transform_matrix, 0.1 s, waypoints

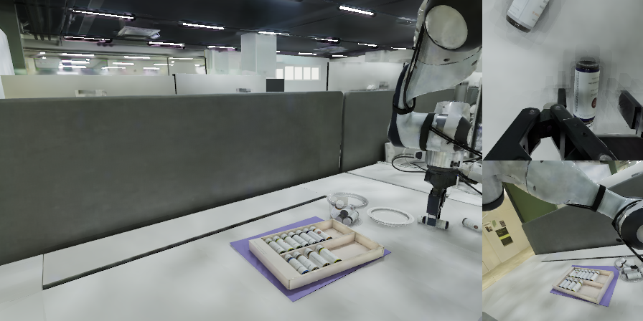R 465 -416 23, 0 1 -100, -22 97 1, 52. Camera 145 492 404, 81 -54 -23, -56 -83 -2
matrix: -0.975 -0.224 -0.001 0.465 -0.224 0.975 0.012 -0.416 -0.002 0.012 -1.000 0.023; gripper: 0.052

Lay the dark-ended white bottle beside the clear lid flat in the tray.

matrix: -0.974 -0.225 -0.001 0.466 -0.225 0.974 0.005 -0.419 0.000 0.006 -1.000 0.017; gripper: 0.053
